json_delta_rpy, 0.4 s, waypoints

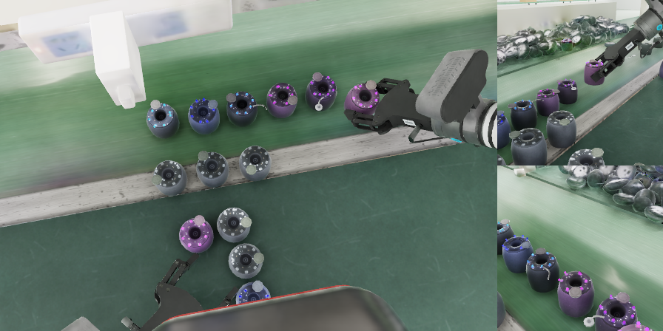R 398 -229 68, 55 50 -67, 68 -73 1, 51. L 171 53 91, 58 -70 -43, -77 -64 0, 64. Camera 118 8 783, 28 -5 -96, -18 -98 0

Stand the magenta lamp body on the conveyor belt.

{"right": {"position": {"x": 31.1, "y": -16.6, "z": -20.3}, "rotation": {"roll": 0.5, "pitch": 0.3, "yaw": -3.1}, "grip": 0.63}, "left": {"position": {"x": -32.5, "y": -19.2, "z": -8.8}, "rotation": {"roll": -1.6, "pitch": -1.4, "yaw": -0.3}, "grip": 1.00}}
